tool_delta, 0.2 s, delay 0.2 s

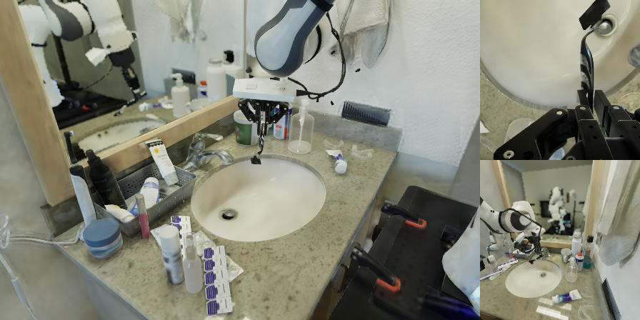R 61 352 770, 1 98 18, -98 -2 19, 14. Camera 504, 0 50 86, 100 0 0

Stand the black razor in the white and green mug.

R421522446499474491486
